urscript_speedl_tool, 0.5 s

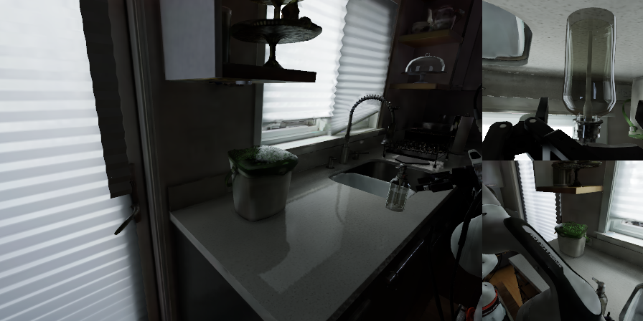R 693 345 843, -68 46 56, -63 2 -78, 84. Camera 720, 1 29 96, 100 -2 0

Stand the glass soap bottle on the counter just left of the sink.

speedl(in_tool([-0.020, -0.001, -0.043, 0.00, 0.00, 0.00]), a=5)
rq_move(0)
